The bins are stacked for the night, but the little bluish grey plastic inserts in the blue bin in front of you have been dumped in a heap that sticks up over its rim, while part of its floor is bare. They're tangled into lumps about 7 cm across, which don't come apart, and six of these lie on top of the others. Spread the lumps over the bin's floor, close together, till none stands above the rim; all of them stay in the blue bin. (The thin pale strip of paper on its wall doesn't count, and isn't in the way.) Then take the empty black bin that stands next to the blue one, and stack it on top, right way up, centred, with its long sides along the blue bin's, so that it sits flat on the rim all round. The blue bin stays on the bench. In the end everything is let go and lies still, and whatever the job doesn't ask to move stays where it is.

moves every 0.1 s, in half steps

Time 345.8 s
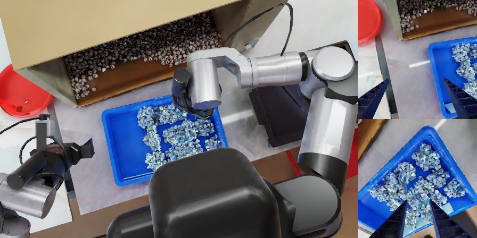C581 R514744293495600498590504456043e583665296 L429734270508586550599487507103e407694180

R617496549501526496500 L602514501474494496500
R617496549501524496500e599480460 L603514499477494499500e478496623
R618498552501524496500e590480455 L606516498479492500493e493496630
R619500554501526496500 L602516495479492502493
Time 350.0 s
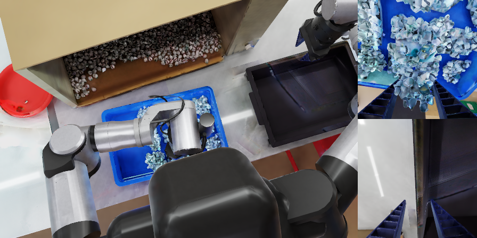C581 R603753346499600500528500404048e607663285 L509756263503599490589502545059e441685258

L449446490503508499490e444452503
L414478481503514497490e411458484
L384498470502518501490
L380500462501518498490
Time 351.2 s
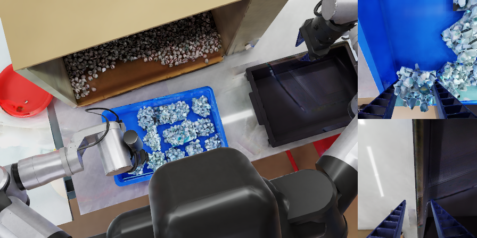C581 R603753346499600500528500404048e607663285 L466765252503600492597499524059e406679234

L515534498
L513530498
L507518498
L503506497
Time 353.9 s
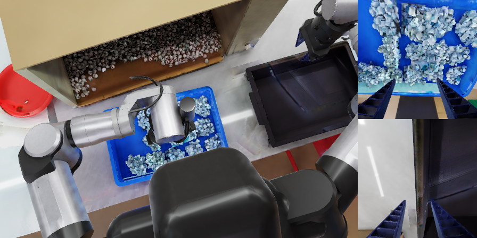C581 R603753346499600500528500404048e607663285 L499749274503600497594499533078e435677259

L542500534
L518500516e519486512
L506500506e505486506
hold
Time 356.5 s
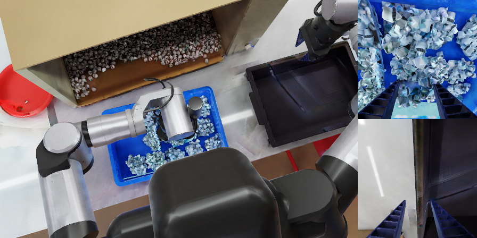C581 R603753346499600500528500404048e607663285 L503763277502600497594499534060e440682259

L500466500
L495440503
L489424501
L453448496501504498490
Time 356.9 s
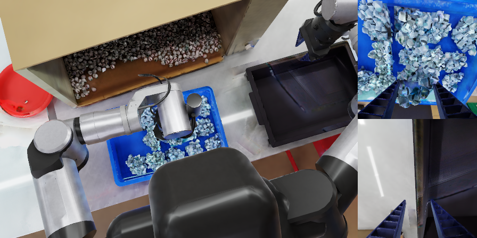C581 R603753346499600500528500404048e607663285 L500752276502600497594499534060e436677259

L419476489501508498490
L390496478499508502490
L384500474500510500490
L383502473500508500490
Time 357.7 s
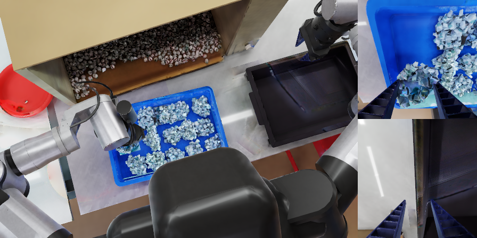C581 R603753346499600500528500404048e607663285 L461756270501600497597500525060e408672240

L489568496e505546485
L509556499
L510544501
L511534504
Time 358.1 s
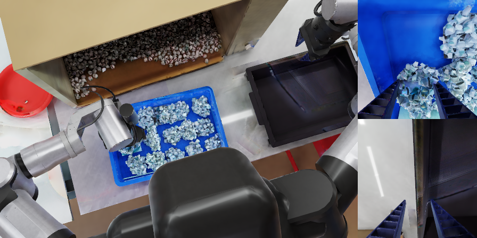C581 R603753346499600500528500404049e607663285 L462767270501600497597500525060e410679239

L510530501
L508516502
L502506501
hold
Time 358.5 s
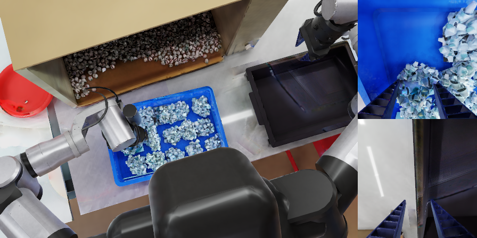C581 R603753346499600500528500404049e607663285 L463770270501600496597500525060e411681240

hold
L500500500500502500514
L500500500500502500506
hold
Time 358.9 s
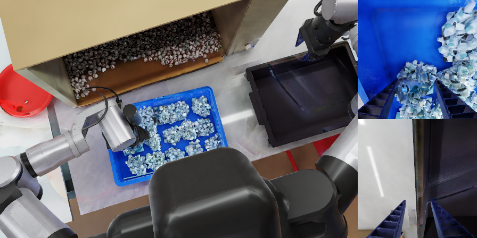C581 R603753346499600500528500404049e607663285 L463770270501600496597500524067e411681240

hold
hold
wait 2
L498486499
L496470499
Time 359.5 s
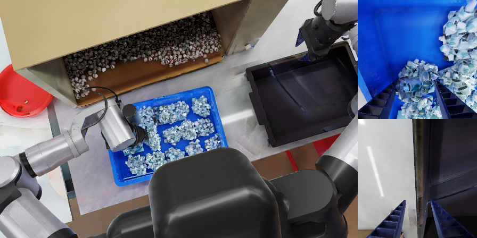C581 R603753346499600500528500404049e607663285 L463768269501600496597500524066e411680240

L497444501
L499426502
L509416511
L518416516
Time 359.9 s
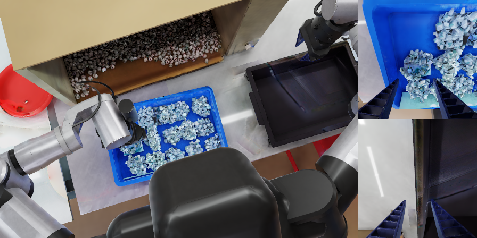C581 R603753346499600500528500404049e607663285 L463754270501600495597500524066e410674242

L547444538505504497500
L571476554506506495500
L589494564506506495505
L593500571505506497505
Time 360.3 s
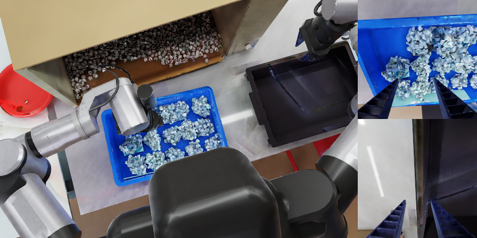C581 R603753346499600500528500404049e607663285 L478749281503600499598497520069e420673251

L590502568503508497506
L583502564503506497500
L558502548
L538502531503502499500
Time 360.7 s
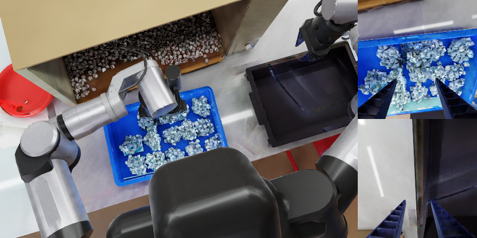C581 R603753346499600500528500404049e607663285 L493749292505600501599495516073e434674260

L517500514
L507500504
hold
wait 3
L502518501
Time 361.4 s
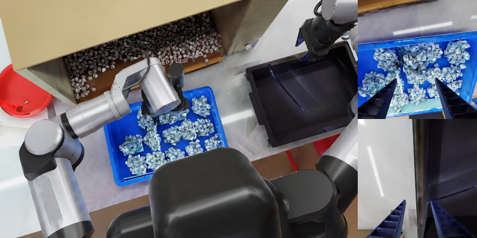C581 R603753346499600500528500404049e607663285 L494750293505600501599495515073e436675260

L500536500
L499558496
L499570496
L499564496
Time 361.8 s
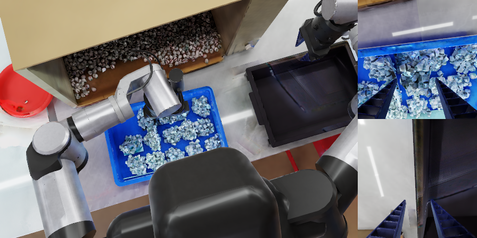C581 R603753346499600500528500404049e607663285 L494761293505600501599495515073e438679259

L499554497
L499540497
L499532496
L501516498498500499460
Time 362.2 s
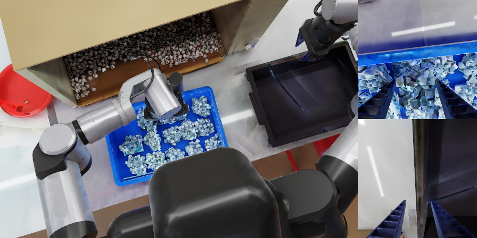C581 R603753346499600500528500404049e607663285 L494768293505600501599494515069e439683258

L501506498497500501460
L496502499499498502460
L496502499500498500460
L497502497500500500460
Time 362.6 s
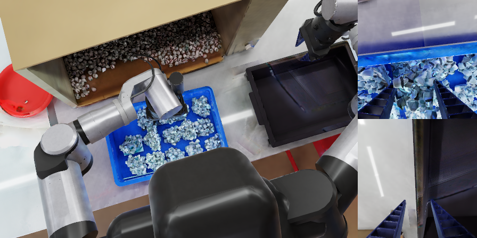C581 R603753346499600500528500404049e607663285 L494768293505600501599495516064e439683258

hold
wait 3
L499484497
L499466497
L501434504
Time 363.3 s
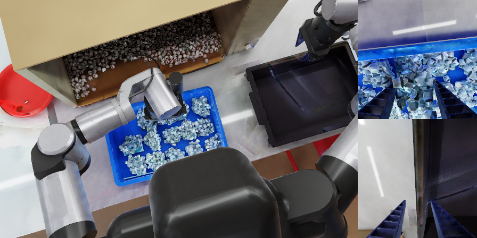C581 R603753346499600500528500404049e607663285 L493764292504600500599496516064e437681258

L498412506
L463432499502498501490
L430462488501494503490
L398486478501492504490
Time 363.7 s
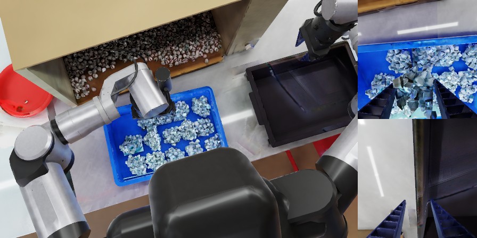C581 R603753346499600500528500404049e607663285 L482754291502600500598498519064e428676256

L386494475499492504490
L392504476499492504490e425504445
L410510480501492503490e441508448
L448536486
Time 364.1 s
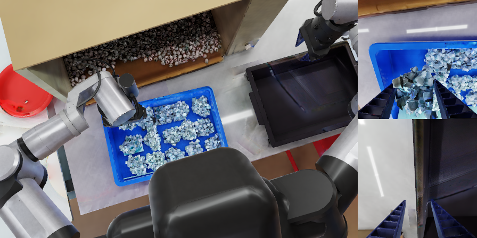C581 R603753346499600500528500404049e607663285 L461756286499600500597501524064e415676246

L478558495
L497566497
L498564499
L501548503
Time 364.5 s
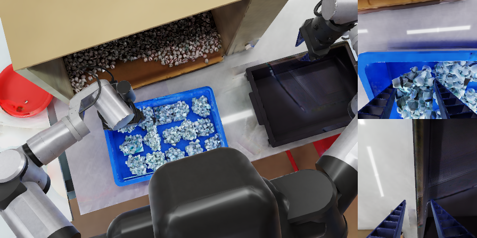C581 R603753346499600500528500404049e607663285 L459768285500600500597500524064e415681244

L502534501
L503516503
L502504501
L503498505
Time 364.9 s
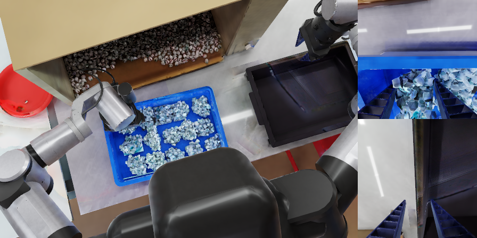C581 R603753346499600500528500404049e607663285 L460772285500600500597500524064e416683244

L503498505
L503498503
L503498503
L501498503
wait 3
R500520500 L499498502500500500514
R500538500 L499498502500500500506
R499562497 L497482501
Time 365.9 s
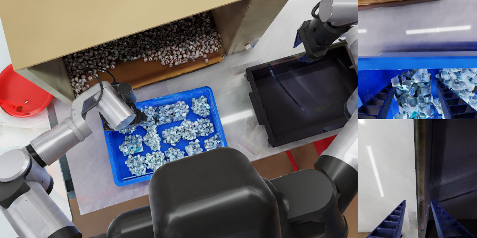C581 R603758346499600501528501404049e605666286 L460771285500600500597500524070e416682244

R503574499 L494466498
R503564497498500499487 L496436501
R506546495500502500487 L498414499
R504522499500502500460 L488404492
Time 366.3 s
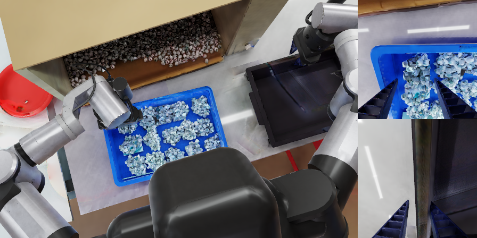C581 R603769346499600500528501404030e600672288 L458757285500600500597500525069e412676243

R501508496500500500463 L474404481
R497500501500500500478 L441434454
R499502502500500500485 L418462434500498500500
R499502502500500500485 L405480416
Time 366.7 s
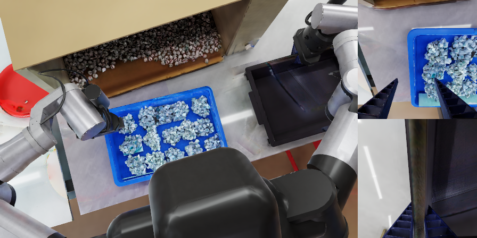C581 R603769346499600500528500404016e599673288 L444745275499600500597500525069e401666231

R499500502500500500485 L406478418500498500500e441460387
L403480417500496500500e452452380
L405482416
L406482420498496499500
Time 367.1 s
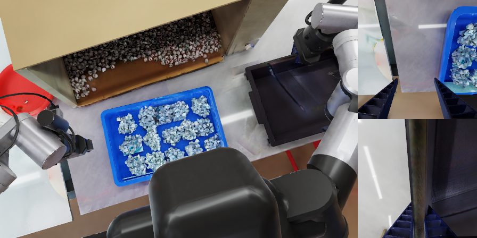C581 R603769346499600500528500404016e599673288 L424741258500600501596500527069e392654209

L410482421
L434486444
L458492461
L483498482
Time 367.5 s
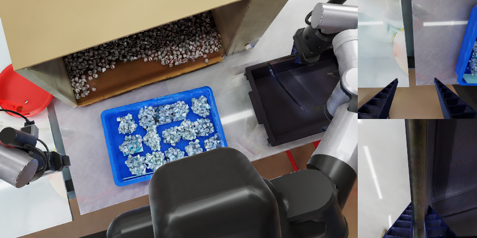C581 R603769346499600500528500404016e599673288 L412738249499600500596500528069e392641196

L494502492
L503502497
L501502496
hold
L501502496
hold
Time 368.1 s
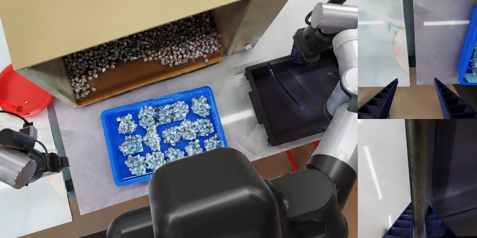C581 R603769346499600500528500404016e599673288 L412738248500600500596500528069e392641195

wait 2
R501486498
R501474496
R497448491
R488430484
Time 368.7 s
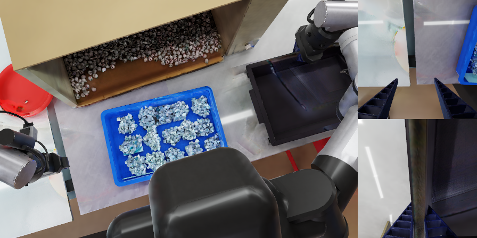C581 R603762345499600500527501404016e604668286 L412738248500600500596500528069e392641195

R453436477
R420450468
R391462461
R387466458
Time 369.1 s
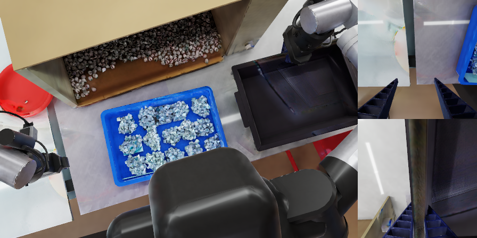C581 R586752339499600501527501404016e610660283 L412738248500600500596500528069e392641195

R380474456
R382480456
R382488454
R378494453
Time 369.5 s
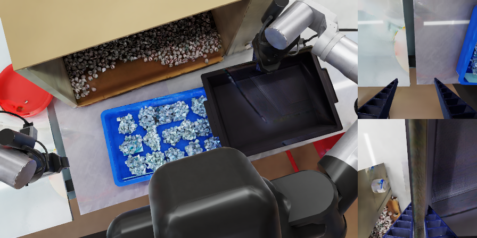C581 R561748331499600501527501404016e607659286 L412738248500600500596500528069e392641195

R380498454
R380498456
R382498456
R381498458
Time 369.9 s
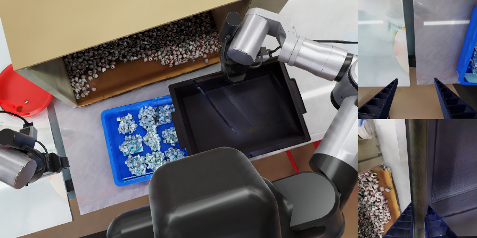C581 R536748323499600500527501404016e596663292 L412738248500600500596500528069e392641195

R380498460500500500490e422534528
R382498463500504500490e414534525
R391498468
R405496476500504500490
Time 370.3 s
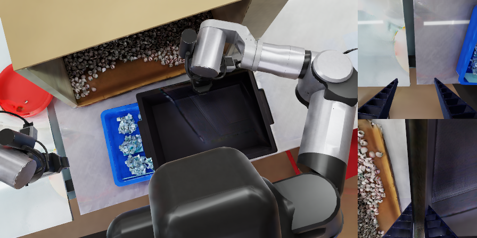C581 R513748315499600500525501403016e580669297 L412738248500600500596500528069e392641195

R438498483
R461498490
R488502498
hold
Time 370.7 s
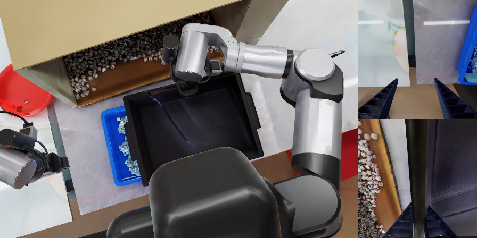C581 R505748314499600500525501403016e572670298 L412738248500600500596500528069e392641195

R504500501
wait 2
R490500497
R478500495
R449502488
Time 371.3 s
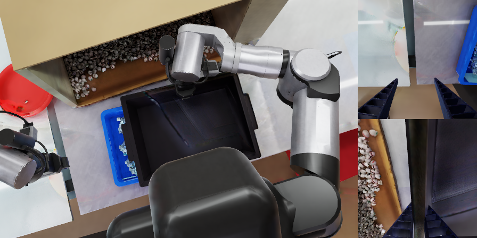C581 R502748313499600500524500403016e569670298 L412738248500600500596500528069e392641195

R433502487
R421502484
R425502487
R445508489
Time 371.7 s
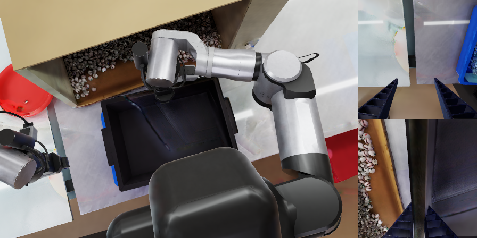C581 R487749309499600500525500403016e555671297 L412738248500600500596500528069e392641195

R464512493
R484520499
R490520499
R500522500
